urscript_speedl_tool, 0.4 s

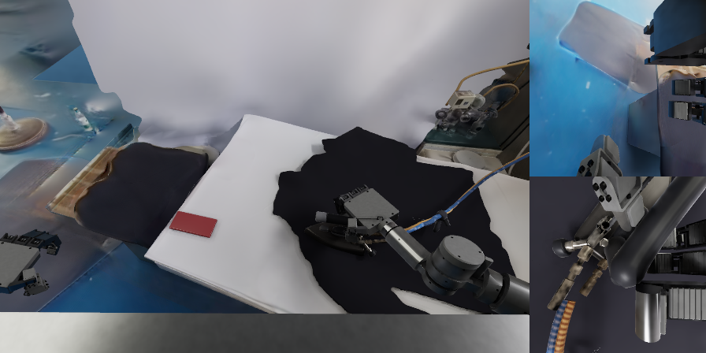R 266 689 390, 0 100 0, -12 0 -99, 21, tips -60 -77 126, -66 -109 132, -37 -113 120, -6 -90 62. L -623 705 255, -12 99 -8, -41 2 91, 86, tips -59 65 140, -76 159 130, -55 188 129, -11 105 32. Base. Camera 775, 0 76 64, 100 0 0

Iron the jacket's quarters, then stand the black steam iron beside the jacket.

speedl(in_tool([-0.003, 0.004, -0.057, -0.01, -0.01, -0.01]), a=5) # right
rq_move(255) # right
set_thumb([0.000, 0.000, 0.000]) # right
set_index([0.000, 0.000, 0.000]) # right
set_middle([0.000, 0.000, 0.000]) # right
set_ring([0.000, 0.000, 0.000]) # right
speedl(in_tool([0.000, 0.000, 0.000, 0.00, 0.00, 0.00]), a=5) # left
rq_move(84) # left
set_thumb([0.000, 0.000, 0.000]) # left
set_index([0.000, 0.000, 0.000]) # left
set_middle([0.000, 0.000, 0.000]) # left
set_ring([0.000, 0.000, 0.000]) # left
set_base([0.000, 0.000, 0.000])
